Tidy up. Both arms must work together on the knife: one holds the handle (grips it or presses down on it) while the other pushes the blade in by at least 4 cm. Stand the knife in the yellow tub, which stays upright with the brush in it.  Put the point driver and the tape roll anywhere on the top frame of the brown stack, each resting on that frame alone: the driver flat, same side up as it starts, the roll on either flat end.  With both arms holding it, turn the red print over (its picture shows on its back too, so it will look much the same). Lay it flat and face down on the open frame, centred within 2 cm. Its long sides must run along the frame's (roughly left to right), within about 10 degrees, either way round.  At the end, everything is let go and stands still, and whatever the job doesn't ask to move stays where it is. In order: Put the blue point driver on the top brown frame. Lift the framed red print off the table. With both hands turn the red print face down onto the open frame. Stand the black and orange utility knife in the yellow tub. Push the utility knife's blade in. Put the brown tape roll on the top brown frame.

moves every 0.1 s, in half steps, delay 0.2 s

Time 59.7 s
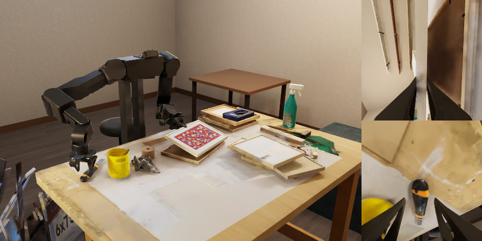C520 R391693607499600507402498519060e347617655 L506679706559522423481597514019e479691816

R514498494
R514500496
R511502499
R508502500
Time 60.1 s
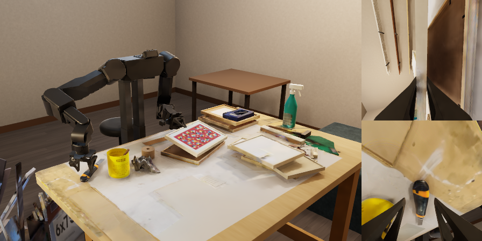C520 R391692606500600507402499519060e347617655 L506679706559522422481597514019e479691816

R504500498
hold
hold
hold
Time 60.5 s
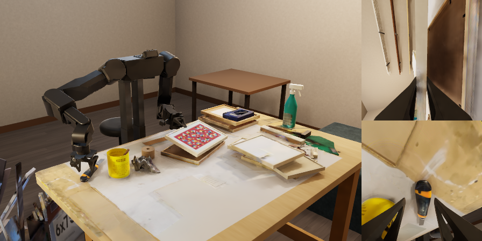C520 R392693606501600507402499519060e347617655 L506679706559522422482597514019e480691816

R498488511500502500500
R494476519500506500500
R494482519
R485492511
R484504512500502503500
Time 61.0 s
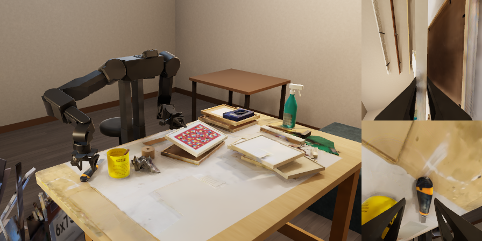C520 R393691607502600507402501522060e347617655 L506679706559522422482597514019e480691816

R486506512
R489504512499502501500
R491500510
R492496506
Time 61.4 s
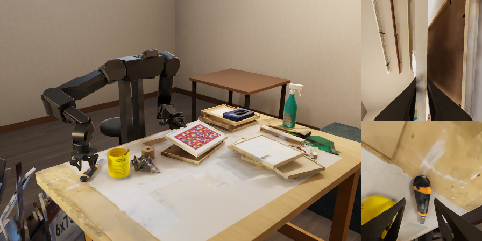C520 R392693609502600507403500523060e346616656 L506679706559522422482597514019e480691816

R493492502
R493494502
R493494502
R493492502
R492494500
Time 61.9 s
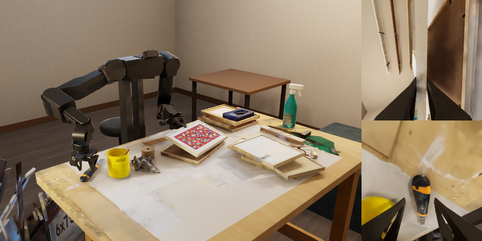C520 R392693610502600507403500524060e346617656 L506679706559522422482597514019e480691816

R494496500
hold
hold
hold
